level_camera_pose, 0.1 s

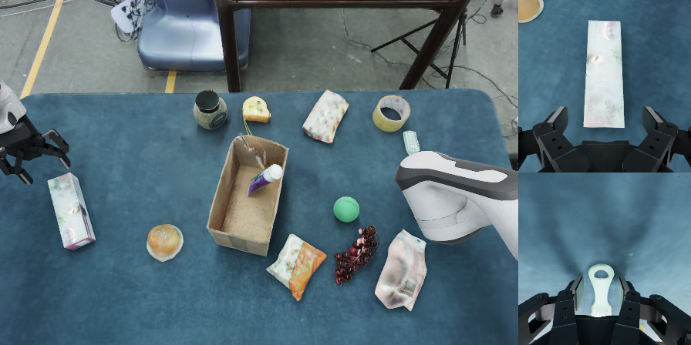R 428 844 348, -1 86 50, -100 0 -2, 41. L -517 775 326, 21 87 -45, -90 0 -43, 85. Camera 867, 0 92 39, 100 0 0
R607711337499586550400500498041 L371694331521587455410500457085

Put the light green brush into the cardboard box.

R607711337499587550400500498000
